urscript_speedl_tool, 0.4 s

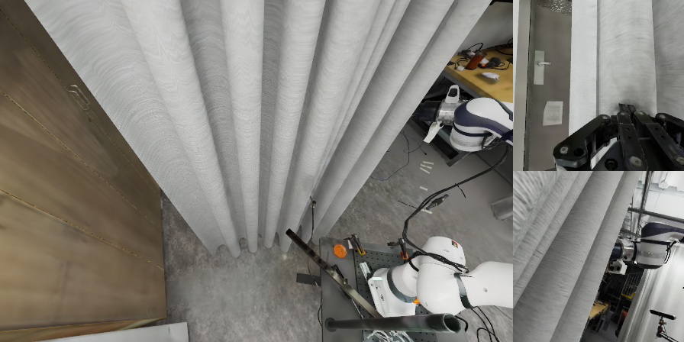R 555 584 704, -67 42 61, -67 1 -74, 4. Camera 1143, 0 83 55, 100 0 0

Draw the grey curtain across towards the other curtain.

speedl(in_tool([0.000, 0.000, 0.001, 0.00, 0.00, 0.00]), a=5)
rq_move(255)
